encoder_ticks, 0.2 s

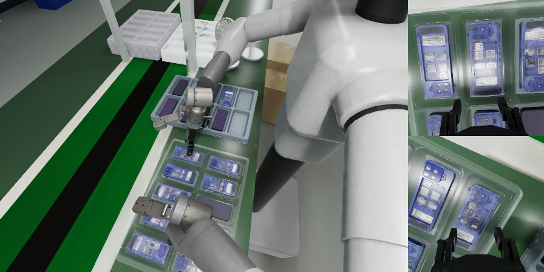R joints 61 16 -91 -89 132 34 -68, 372 42 62, 16 13 -98, 40 -92 -6, 59. L joints -65 80 102 -115 -113 30 38, 322 340 54, 27 0 -96, -5 -100 -1, 59. Camera 205 425 714, 15 -56 -81, -97 -25 0
2739,2234,1017,1039,3555,2436,1278,59,1308,2963,3210,736,768,2395,2486,59

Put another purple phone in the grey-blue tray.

2757,2308,1001,989,3499,2527,1352,59,1326,2968,3224,669,761,2349,2535,59
